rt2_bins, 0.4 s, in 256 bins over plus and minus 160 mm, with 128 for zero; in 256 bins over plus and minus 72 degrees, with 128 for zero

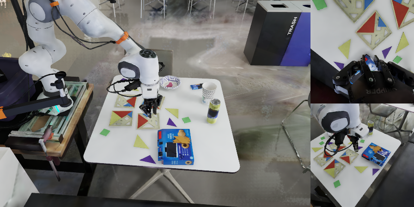R 565 -148 134, 4 1 -100, 65 76 3, 33. Camera 650 -979 920, -6 76 -65, 100 8 0

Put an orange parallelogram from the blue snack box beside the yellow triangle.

0 194 90 128 128 128 123 160
